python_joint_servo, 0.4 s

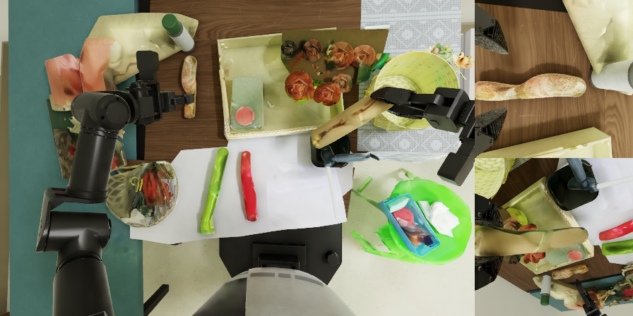R joints -40 -74 51 -95 28 -45 25, 446 -231 270, 33 65 -69, 30 62 73, 37. L joints -36 39 -29 -74 74 69 29, 519 321 89, 33 -2 -94, -6 -100 0, 76. Camera 303 -6 934, 2 15 -99, 0 -99 -15
right.servo_j([-0.692, -1.284, 0.886, -1.656, 0.496, -0.779, 0.439])
right.gripper.move(0.037)
left.servo_j([-0.629, 0.676, -0.512, -1.299, 1.286, 1.205, 0.509])
left.gripper.move(0.076)

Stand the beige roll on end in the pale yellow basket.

right.servo_j([-0.720, -1.287, 0.863, -1.600, 0.592, -0.845, 0.362])
right.gripper.move(0.029)
